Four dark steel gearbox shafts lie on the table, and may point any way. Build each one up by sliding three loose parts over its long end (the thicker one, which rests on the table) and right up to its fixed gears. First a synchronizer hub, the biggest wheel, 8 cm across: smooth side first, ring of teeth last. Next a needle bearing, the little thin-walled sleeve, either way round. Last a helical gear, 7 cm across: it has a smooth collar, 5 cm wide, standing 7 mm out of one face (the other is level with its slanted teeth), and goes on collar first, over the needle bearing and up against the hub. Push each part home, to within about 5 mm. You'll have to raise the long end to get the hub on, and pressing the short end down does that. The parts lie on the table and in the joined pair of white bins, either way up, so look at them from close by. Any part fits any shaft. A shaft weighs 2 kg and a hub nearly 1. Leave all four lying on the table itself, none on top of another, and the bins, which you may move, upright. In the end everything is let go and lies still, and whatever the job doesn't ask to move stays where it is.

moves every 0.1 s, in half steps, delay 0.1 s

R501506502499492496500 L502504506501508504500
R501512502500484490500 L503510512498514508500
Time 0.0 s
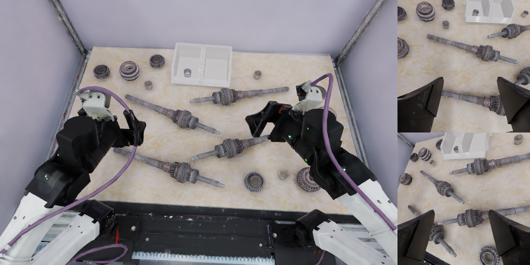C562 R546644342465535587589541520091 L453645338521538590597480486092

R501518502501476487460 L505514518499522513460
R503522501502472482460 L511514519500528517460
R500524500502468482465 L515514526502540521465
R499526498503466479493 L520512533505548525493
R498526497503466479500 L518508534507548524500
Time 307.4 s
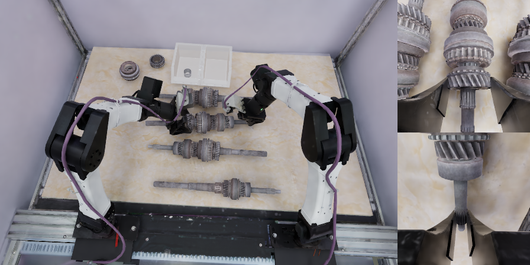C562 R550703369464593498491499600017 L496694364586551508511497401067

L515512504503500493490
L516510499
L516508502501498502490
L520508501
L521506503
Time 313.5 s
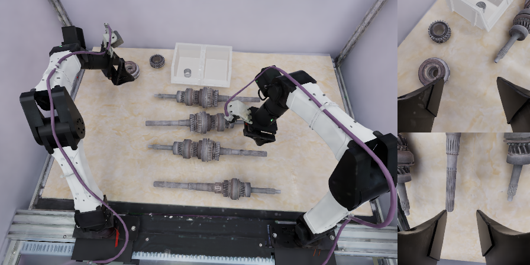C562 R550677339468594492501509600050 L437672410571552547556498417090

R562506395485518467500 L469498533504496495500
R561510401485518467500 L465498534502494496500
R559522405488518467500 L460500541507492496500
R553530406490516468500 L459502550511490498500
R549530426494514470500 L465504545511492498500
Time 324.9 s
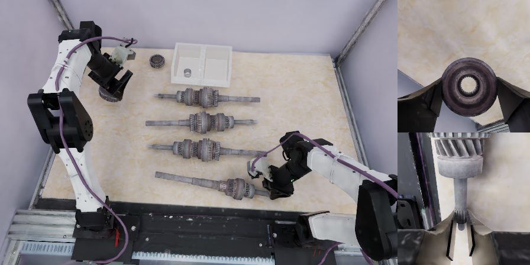C562 R562705300453585477506529596017 L425678385515597518577500437084

R498514508 L471536368445490537490
R500510510 L468534360442490542490
R500510510 L467532373446492539490
R498510508 L466532361442492542490
R498510508 L464530350437492545490
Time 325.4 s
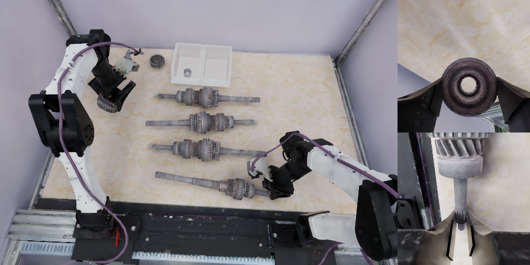C562 R562705300453585477506529596017 L425679375504600507579501439084

R498510508 L463528363443492541490
R500510510 L459528354439492546490
R498510508 L458526345434492549490
R498510508 L456520361439494546490
R498510508 L458528359439496546490
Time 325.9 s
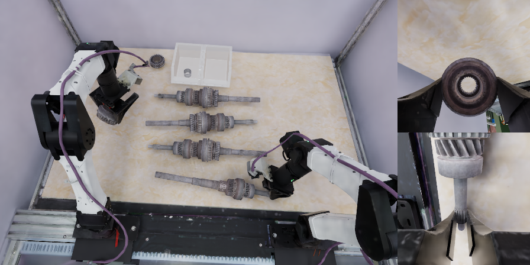C562 R562705300453585477506529596017 L426684363493599492582501442084

R500510510 L457532365440498548490
R500510510 L456532371444500545490
R498510508 L456532378442502542490
R498510508 L455526388446504539490
R498510508 L452526393445504537490
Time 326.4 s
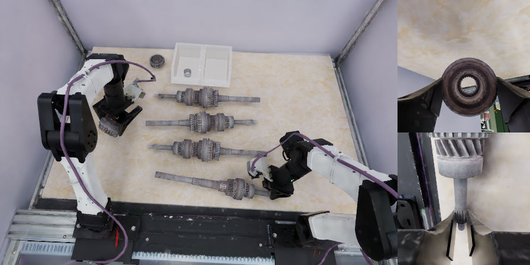C562 R562705300453585477506529596017 L427689356487598484583502444084

R500510510 L451526388444506535490
R498510508 L451520388443506536490
R498510508 L454520389441506535490
R498510508 L454518389441508535490
R500510510 L453520387441508535490
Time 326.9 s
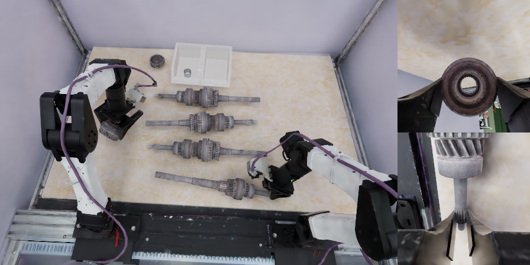C562 R562705300453585477506529596017 L426692354485597482583502445084

R500510510 L451522386439508534490
R500510510 L453516387439508534490
R498510508 L450510391441508535490
R498510508 L452508393441508535490
R498510508 L452508393441508535490
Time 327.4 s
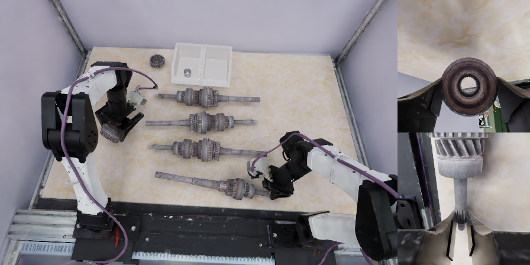C562 R562705300453585477506529596017 L427694353485597481583502445084

R498510508 L452508393440508533490
R498510508 L452506393440508533490
R498510508 L452504397442506532490
R500510510 L456496407447506529490
R500510510 L462482422456506525490
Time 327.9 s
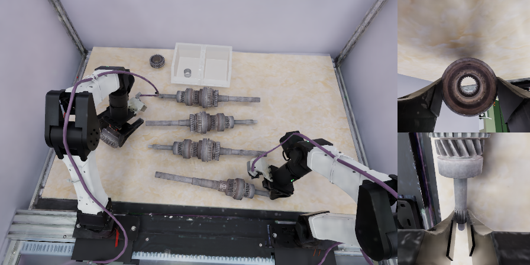C562 R562705300453585477506529596017 L425699347479593470583501444084

R498510508 L468468439467506520490
R498510508 L475468452474506515490
R498510508 L480470460476504511490
R498510508 L487472463478504507490
R498510508 L492478467481502503490
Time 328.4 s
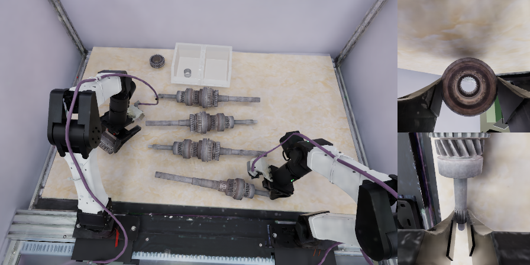C562 R562705300453585477506529596017 L421697342471589464582503442084

R498510508 L496482473484500501490
R500510510 L499486481488500501490
R500510510 L499492488493500500490
R500510510 L501496494
R498510508
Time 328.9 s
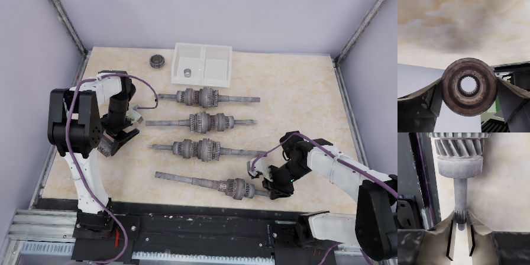C562 R562705300453585477506529596017 L420695339470586458581500442084

R498510508
R498510508
R498510508 L502508503
R498510508 L502514503
R500510510 L502520503
R500510510 L502518503
R498510508 L503520505
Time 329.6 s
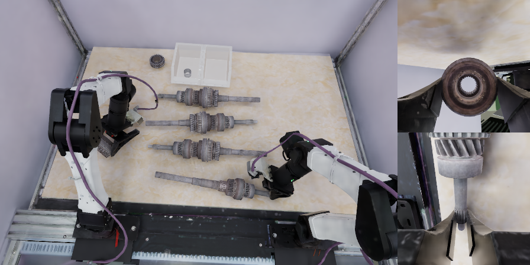C562 R562705300453585477506529596017 L420696339470585457581499442084

R498510508 L502524503
R498510508 L502528503
R500510510 L502526503
R498510508 L502522503
R498510508 L503516505
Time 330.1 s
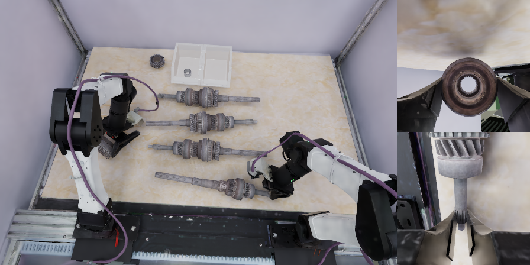C562 R562705300453585477506529596017 L420698339470585457581499442084

R498510508 L502514503
R500510510 L502512503
R500510510 L502512503
R498510508 L502510503
R498510508 L502508503503500498514
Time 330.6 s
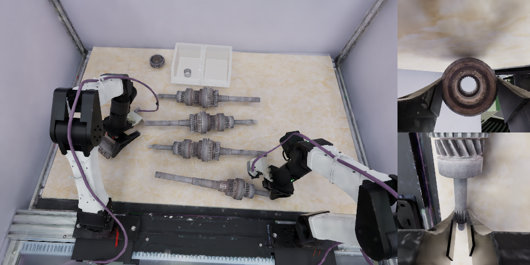C562 R562705300453585477506529596017 L421699339470585457581500442084

R498510508 L501504502502500499508
R498510508 L501504502502500499507
R498510508 L508512512507498496500
R498510508 L512520518512496492500
R500510510 L512520518512496492500
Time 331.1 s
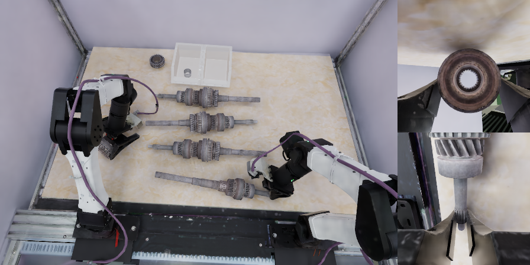C562 R562705300453585477506529596017 L419697337467582454580499440090

R500510510 L512520518512496492500
R500510510 L511518517510496493500
R498510508 L508514512508498494500
R498510508 L506508506
R498510508 L503504501
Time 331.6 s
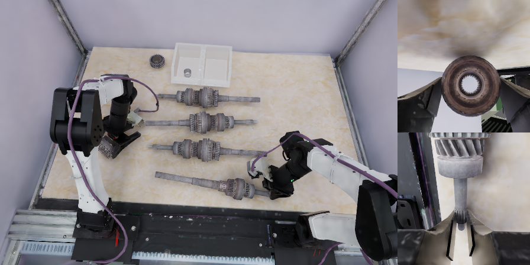C562 R562705300453585477506529596017 L420699339469585458581501441090

R498510508
R498510508
R498510508 L499496498
R500510510 L499496498
R500510510 L499496498
R500510510 L499496498
R498510508 L499496498
R498510508 L499496498
R498510508 L499496498
R498510508 L502496503512500492500
R498510508 L504496509524500482500
R498510508 L508496516535502474500
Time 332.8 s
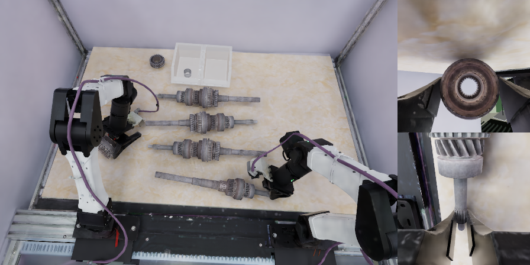C562 R562705300453585477506529596017 L421699338470586459581500442090

R500510510 L510498529545504467500
R500510510 L510504532541504468500
R498510508 L511510534536504471500
R498510508 L512512535531504474500
R498510508 L511514534529506475500
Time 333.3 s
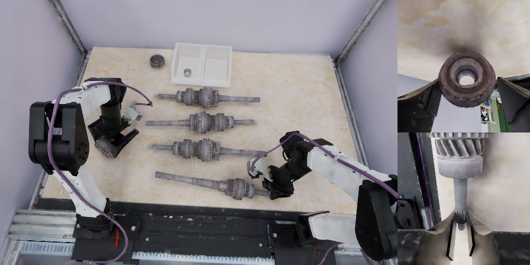C562 R562705300453585477506529596017 L422697339484596479581501441091

R500510510 L510508532534504472500
R500510510 L508502533541504468500
R498510508 L509498535549504465500
R498510508 L512496535550506464500
R498510508 L514498539552508462500
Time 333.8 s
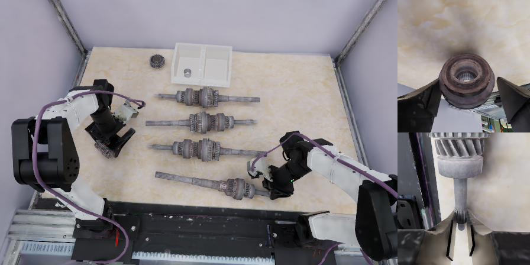C562 R562705300453585477506529596017 L423696340499600498581500441091

R500510510 L515496540552508462500
R498510508 L517496539551508461500
R498510508 L520494540552510460500
R498510508 L520492540554510459500
R500510510 L521488541555512460500
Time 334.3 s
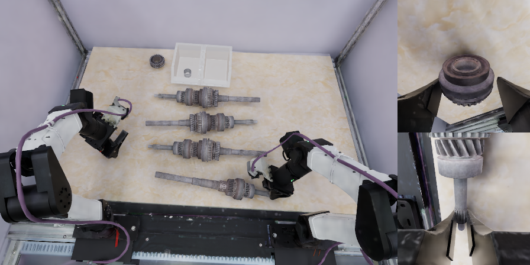C562 R562705300453585477506528596017 L423695340516596523581500442091

R500510510 L519484543557512459500
R500510510 L520482544558512461500
R498510508 L520480544561514461500
R498510508 L518480544562514463500
R498510508 L516478542562516463500
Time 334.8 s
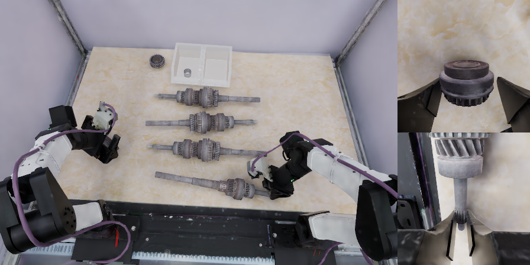C562 R562705300453585477506528596017 L423695340533582547582500443091

R498510508 L514476542563516465500
R498510508 L511480534553512471500
R498510508 L509482528541510479500
R500510510 L507484524530508484500
R500510510 L503486519525508488500
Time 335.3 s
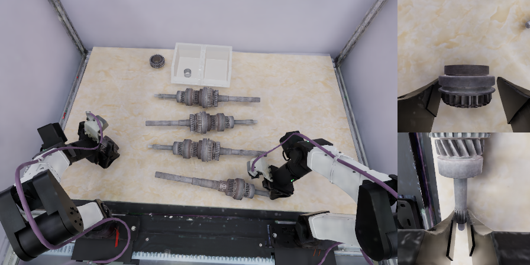C562 R562705300453585477506528596017 L424696341545562564582499443091

R498510508 L502492513521506488500
R498510508 L501498509518504488500
R498510508 L501500509515504490500
R500510510 L502498511513504491500
R498510508 L503496512512506492500
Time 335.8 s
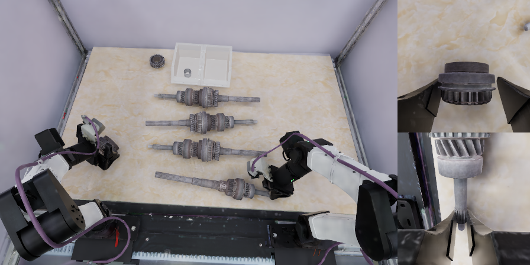C562 R562705300453585477506528596017 L423696341547557567582499443091

R500510510 L503496512510506493500
R498510508 L503496512510506493500
R500510510 L503496512508506494500
R498510508 L503496512509506496500
R498510508 L501494509508504497500
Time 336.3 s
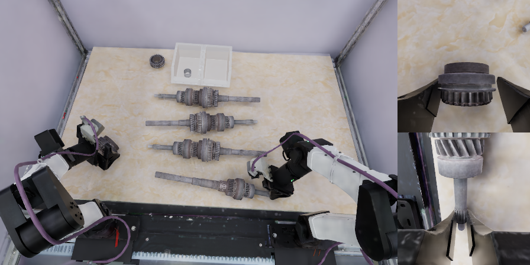C562 R562705300453585477506528596017 L424696341550555567581497442091

R498510508 L498494508507502500500
R498510508 L496496505
R500510510
R498510508
R498510508
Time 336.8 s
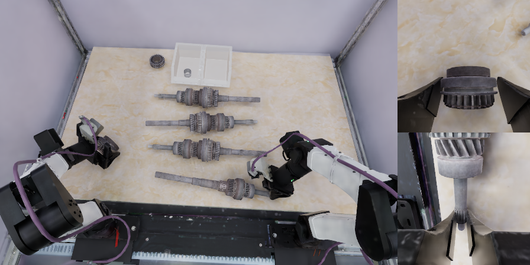C562 R562705300453585477506528596017 L424695342551552569581499441091

R498510508
R500510510
R500510510
R500510510
R498510508
R498510508 L499502498498498501474
R498510508 L499502498498500501474
R498510508 L499502498498500501481
R498510508 L499502498497500499482
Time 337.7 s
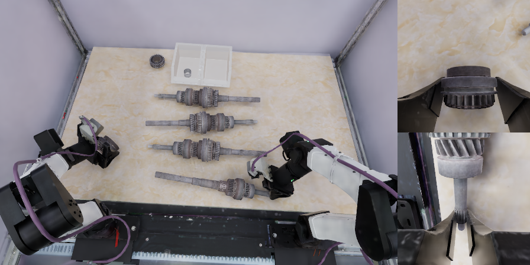C562 R562705300453585477506528596017 L424695342551552569581499441084

R498510508 L499502498497500499482
R500510510 L499502498497500499482
R500510510 L502488496
R500510510 L503474493494500499490
R498510508 L506460491493500497490
R498510508 L504446492493498497490
R498510508 L508432494494500494490
R498510508 L510416500497500492490
R498510508 L515390504504504492490
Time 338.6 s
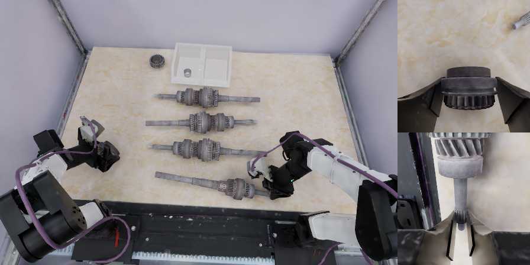C562 R562705300453585477506528596017 L425695336551559563582490443084

R500510510 L519366507513506494490
R500510510 L529336504523516501490
R500510510 L525358512527516501490
R498510508 L537350501529524504490
R498510508 L544358497526536502490
